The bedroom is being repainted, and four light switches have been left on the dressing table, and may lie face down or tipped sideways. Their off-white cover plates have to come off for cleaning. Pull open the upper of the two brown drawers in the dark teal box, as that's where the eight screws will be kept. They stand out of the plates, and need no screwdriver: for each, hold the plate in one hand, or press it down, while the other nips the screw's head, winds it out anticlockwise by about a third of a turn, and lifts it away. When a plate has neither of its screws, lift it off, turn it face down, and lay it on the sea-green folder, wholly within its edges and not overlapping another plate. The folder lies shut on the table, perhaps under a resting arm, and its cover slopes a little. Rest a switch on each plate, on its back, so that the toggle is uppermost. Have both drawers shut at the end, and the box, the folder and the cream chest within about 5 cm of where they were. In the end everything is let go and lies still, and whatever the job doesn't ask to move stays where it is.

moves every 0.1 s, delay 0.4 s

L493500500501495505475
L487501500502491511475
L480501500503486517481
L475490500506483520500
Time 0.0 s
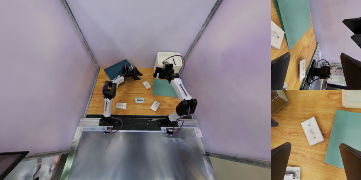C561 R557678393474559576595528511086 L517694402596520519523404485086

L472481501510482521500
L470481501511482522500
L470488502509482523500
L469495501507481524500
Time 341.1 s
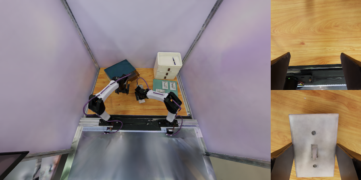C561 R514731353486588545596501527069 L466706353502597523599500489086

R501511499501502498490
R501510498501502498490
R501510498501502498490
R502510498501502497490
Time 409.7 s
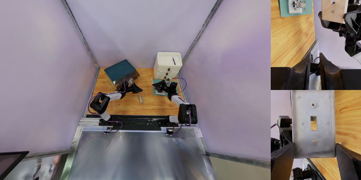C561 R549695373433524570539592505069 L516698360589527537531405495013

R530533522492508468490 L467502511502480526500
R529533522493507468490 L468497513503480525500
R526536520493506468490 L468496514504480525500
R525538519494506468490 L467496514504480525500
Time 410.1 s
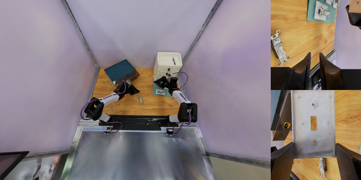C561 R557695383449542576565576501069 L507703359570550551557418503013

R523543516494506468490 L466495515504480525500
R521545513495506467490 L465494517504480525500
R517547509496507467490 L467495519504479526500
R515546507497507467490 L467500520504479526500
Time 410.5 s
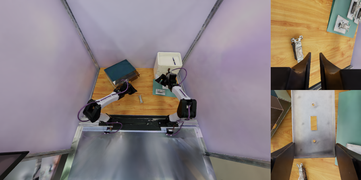C561 R564699390465552578581559496069 L501704362550561561572431509013

R514545505499507467490 L470505521503479527500
R514548501499508467490 L471505522503479527500
R515551497498507473490 L478502524504478527500
R514550496498506479490 L483500525505478526500
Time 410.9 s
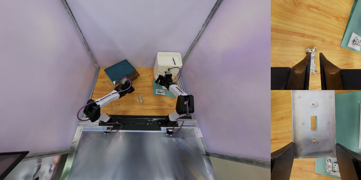C561 R567710394483562577593535492069 L493702367526566570583447519013

R514543497499505486490 L487500525506478526500
R512537497499504490490 L488500524506477526500
R507530497499503493490 L485499524507477526500
R505525496499502495490 L483497522507477527500
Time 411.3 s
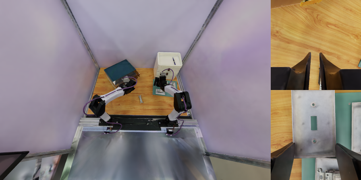C561 R568722396503563577599509488069 L489705374495568573590472532013

R503521495498501495490 L476495520506481523500
R503519493497501495490 L471491519506484519500
R504518492496501495490 L467489518505489513500
R504518491496501495490 L467486522505492508500
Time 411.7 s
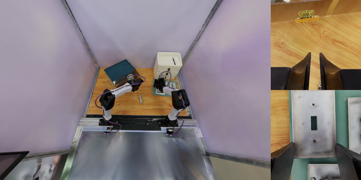C561 R570728397508561578599505486069 L490708383469562572588491546013

R504519490495501496490 L467487527505494506500
R504519490495501496490 L471488530505496505500
R503518490495501496490 L481489522505497504500
R502512493497500497490 L483491520504498503500
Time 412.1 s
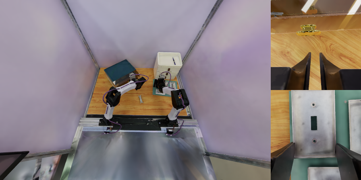C561 R570728397509560579599505486069 L485709388455556570584501554013

R501505497 L484493519504498503500
L484493519503497502500
L486495516503497502500
L487496514502497501500
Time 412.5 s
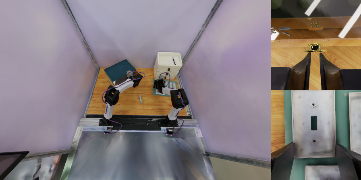C561 R570732395511563577599501485069 L479708395453554570584502555013

L491496512502498501500
L492497512502498501500
L492497512502498500500
L492497513502498500500
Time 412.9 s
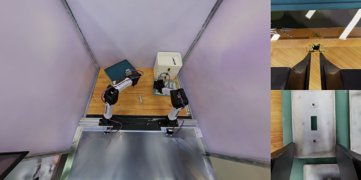C561 R571733395511563577599500485069 L476707399452553570583503555013

L492497513502498499500
L493496511502498499500
L495496509502498499500
L497496506502497499500
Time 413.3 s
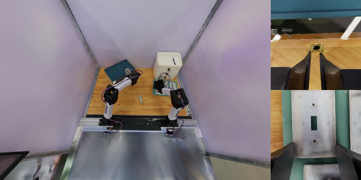C561 R571733395511563577599500485069 L474707402452553570583503555013

L499496505503497499500
L499496505503497499500
L498496504502497499500
L498496504502498500500
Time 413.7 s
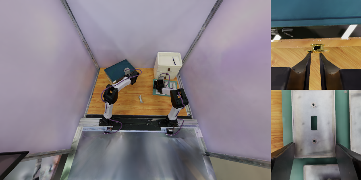C561 R571733395511563577599500485069 L473707403452553570584503555013

L497497502502498500500
L496499500
L497499500
L497499499
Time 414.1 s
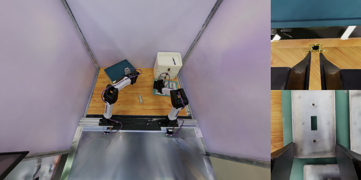C561 R571733395511563577599500485069 L473707404452552570583503555013

L497499499
L497499499
L497500499
L498500499
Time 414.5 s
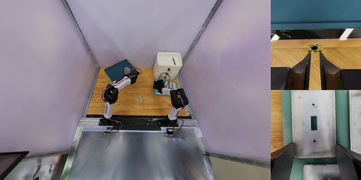C561 R571733395511563577599500485069 L473706405452552570583501556013

hold
hold
hold
hold
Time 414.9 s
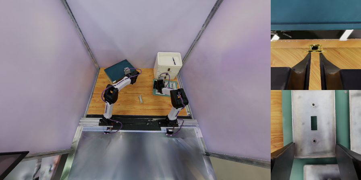C561 R571733395511563577599500485069 L473706405451552570583501556013

hold
hold
hold
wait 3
L498500503
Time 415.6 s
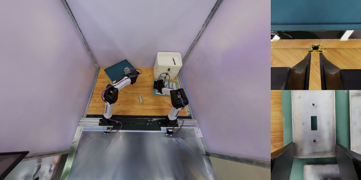C561 R570733395511563577599500485069 L472706405451551570582502557013

L497499505
L495499508
L495499510
L498499509
L499500509
L501500510
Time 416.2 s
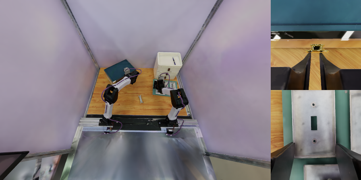C561 R570733395511563577599500485069 L471706405450551570582502557013

L502500509
L503500508
L505501507
L505501507
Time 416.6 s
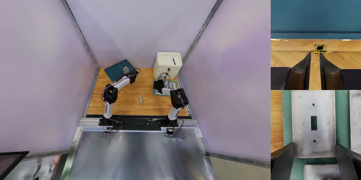C561 R570733395511563577599500485069 L469706406449551569581503558013

L505501507
L505501507
L504500506
L503498505
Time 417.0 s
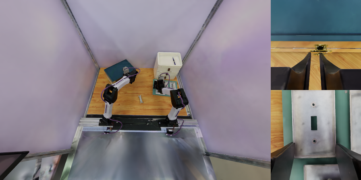C561 R570733395511563577599500485069 L468706407449551569582504558013

L501497504
L500496503
L500497503
L499497502
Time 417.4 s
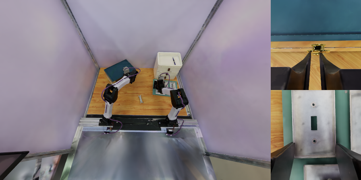C561 R570733395511563577599500485069 L469707407450552570583504556013

L499497502
L498497501
L498498501
L498497501
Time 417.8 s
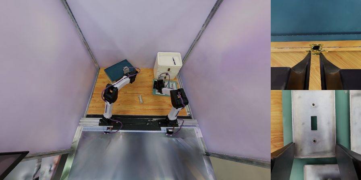C561 R570733395511563577599500485069 L470707408451552570583503556013

L499498501
L499498501
L499498501
L499498501
L499498501
R500499500500500500517 L502498496
R500499500500500500517 L506498491
R500499499499500500515 L511498479500500500500
L515498466500501500500
R500496499 L506497454497505499500
R500493499 L495497444493509499500
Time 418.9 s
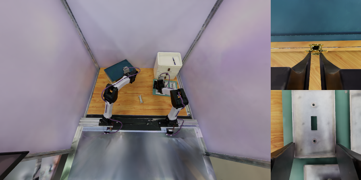C561 R570733395511563577599500485084 L470707408451552570583502556013

R500491500 L489492447493511498500
R500487500 L484490453492513496540
R500483500 L481496456490515496540
R500480501 L479505457488515498540
